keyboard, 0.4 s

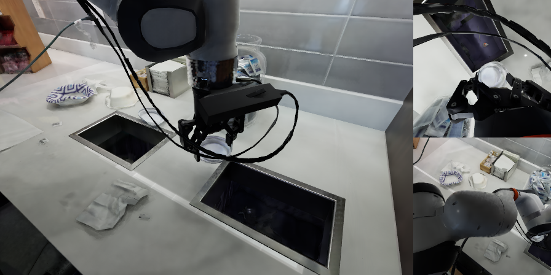R 13 313 348, 3 100 -3, -90 1 -44, 78. Camera 381, -1 61 79, 100 1 0

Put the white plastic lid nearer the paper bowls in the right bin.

> d35 f4 s27 q2 x40
